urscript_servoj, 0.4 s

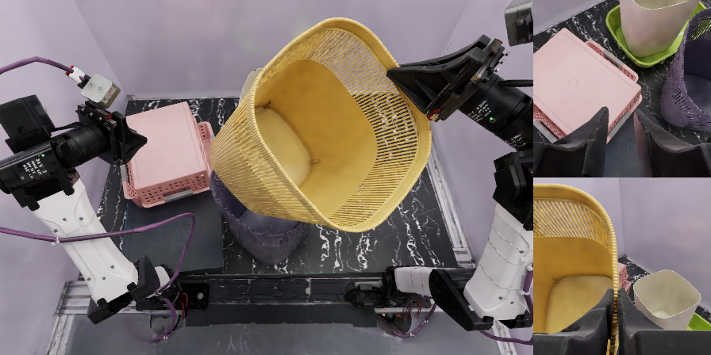R joints 3 73 134 -44 -46 18, 189 -162 627, 63 75 19, 78 -63 -8, 5. L joints 30 75 123 -89 53 35, 228 294 439, 79 -48 -39, -52 -85 -1, 26. Camera -181 25 951, 51 1 -86, -1 -100 -2
servoj([0.0517, 1.2821, 2.3419, -0.7676, -0.7987, 0.3070]) # right
rq_move(243) # right
servoj([0.5151, 1.3005, 2.1472, -1.5608, 0.9287, 0.6183]) # left
rq_move(184) # left

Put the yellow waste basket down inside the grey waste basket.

servoj([0.3449, 1.3549, 2.3508, -0.9785, -0.4762, 0.0982]) # right
rq_move(255) # right
servoj([0.5149, 1.3062, 2.1482, -1.5604, 0.9268, 0.6181]) # left
rq_move(182) # left
